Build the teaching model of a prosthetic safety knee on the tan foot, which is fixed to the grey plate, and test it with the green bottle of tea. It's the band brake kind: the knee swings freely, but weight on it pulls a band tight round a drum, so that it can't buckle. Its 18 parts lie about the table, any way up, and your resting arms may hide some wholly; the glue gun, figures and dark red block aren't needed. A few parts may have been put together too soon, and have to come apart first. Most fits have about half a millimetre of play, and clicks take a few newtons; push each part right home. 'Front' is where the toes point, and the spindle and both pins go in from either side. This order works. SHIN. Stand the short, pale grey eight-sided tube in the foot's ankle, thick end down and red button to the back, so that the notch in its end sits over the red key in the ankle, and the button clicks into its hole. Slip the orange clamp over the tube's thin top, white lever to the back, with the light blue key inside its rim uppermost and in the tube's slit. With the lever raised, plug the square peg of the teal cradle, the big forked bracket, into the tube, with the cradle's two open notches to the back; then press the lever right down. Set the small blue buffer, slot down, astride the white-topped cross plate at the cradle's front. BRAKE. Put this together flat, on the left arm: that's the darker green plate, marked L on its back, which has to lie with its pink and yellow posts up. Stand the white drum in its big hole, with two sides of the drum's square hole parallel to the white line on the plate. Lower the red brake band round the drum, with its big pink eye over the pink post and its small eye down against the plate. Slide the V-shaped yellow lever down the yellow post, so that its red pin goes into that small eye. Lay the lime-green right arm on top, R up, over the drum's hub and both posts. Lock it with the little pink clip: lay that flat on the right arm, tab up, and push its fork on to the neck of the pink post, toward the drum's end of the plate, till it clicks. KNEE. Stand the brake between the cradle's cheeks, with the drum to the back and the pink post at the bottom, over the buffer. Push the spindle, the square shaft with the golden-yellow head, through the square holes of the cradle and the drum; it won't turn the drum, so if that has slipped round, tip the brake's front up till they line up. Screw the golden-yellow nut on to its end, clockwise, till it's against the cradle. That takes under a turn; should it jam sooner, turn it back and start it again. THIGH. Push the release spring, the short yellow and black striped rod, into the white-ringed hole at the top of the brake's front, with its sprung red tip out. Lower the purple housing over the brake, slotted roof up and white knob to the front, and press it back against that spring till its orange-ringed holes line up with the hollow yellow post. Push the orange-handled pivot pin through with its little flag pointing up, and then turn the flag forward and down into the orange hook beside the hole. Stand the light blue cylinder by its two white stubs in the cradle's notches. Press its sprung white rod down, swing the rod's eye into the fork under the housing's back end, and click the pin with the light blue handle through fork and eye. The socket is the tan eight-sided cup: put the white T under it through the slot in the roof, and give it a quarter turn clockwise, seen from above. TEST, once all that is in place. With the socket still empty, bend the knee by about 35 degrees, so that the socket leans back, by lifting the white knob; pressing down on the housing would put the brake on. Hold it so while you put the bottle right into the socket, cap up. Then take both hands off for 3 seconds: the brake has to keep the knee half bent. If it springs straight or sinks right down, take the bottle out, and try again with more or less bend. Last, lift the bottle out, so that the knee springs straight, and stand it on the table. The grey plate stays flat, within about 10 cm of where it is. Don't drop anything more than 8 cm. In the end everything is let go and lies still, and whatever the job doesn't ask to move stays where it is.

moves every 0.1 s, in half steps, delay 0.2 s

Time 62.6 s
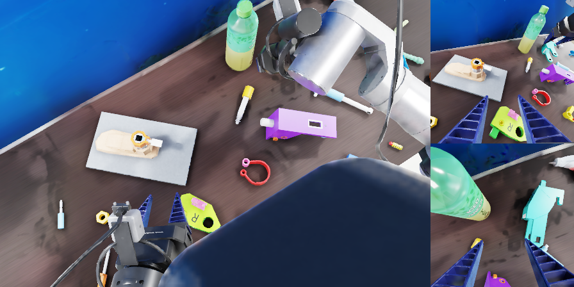C573 R536696359488587548597500524066e595643292 L480683283507545589597475505049e474652156

R548512530501520498500
R533508523500516500500
R524512520500512500500
R516514517500508500500
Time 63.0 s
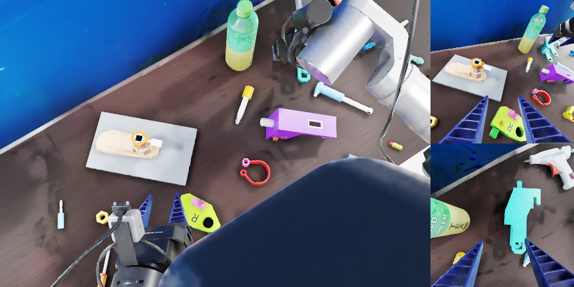C573 R545699365496587549600500510066e596643291 L480683283507545589597475505049e474652156

R511514514
R509512513502504501500
R508508511502504501500
R507508508500504500500
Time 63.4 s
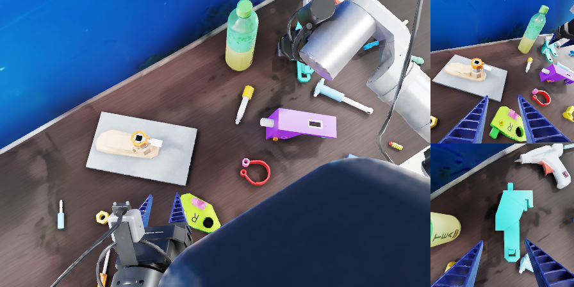C573 R548702368498587550600499505066e595643292 L480683283507545589597475505049e474652156

R508508506
R507508508500504500500
R505508509
R504504506
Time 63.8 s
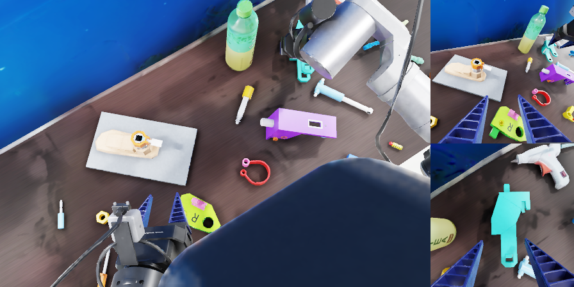C573 R550704369499587550600499503066e595644291 L480683283507545589597475505049e474652156

hold
hold
hold
R497510510499502502500
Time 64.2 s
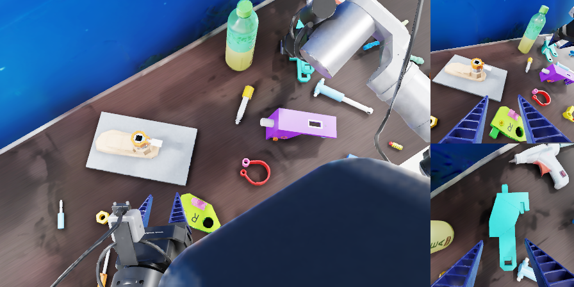C573 R551704370500587550600499502066e595644292 L480683283507545589597475505049e474652156

R498520514
R497522512
R497514505
R497512505
R499512506
